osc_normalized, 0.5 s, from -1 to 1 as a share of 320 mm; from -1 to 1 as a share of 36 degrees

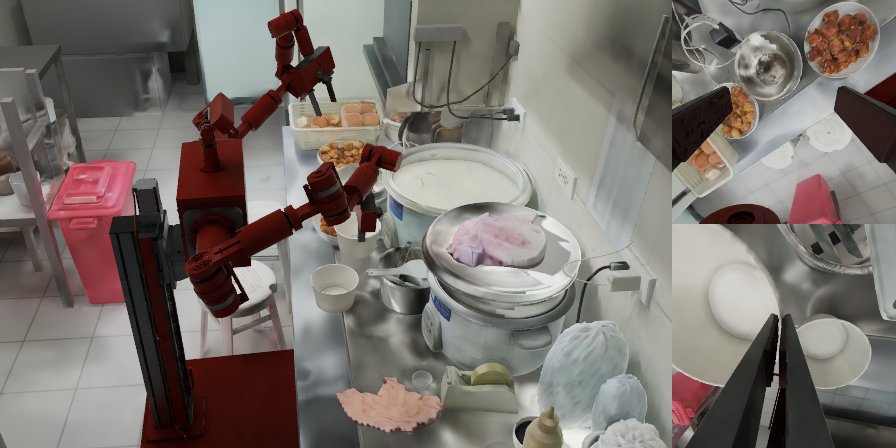R 403 -23 183, -1 15 -99, -1 -99 -15, 2. L 357 425 399, 28 0 -96, -64 -74 -19, 81. Camera 116 -1551 1293, 11 82 -56, 99 -14 0

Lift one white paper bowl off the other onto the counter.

[0.013, 0.029, -0.007, 0.001, -0.010, 0.010, 0.96, 0.000, 0.000, 0.000, 0.000, 0.000, 0.000, -0.71]
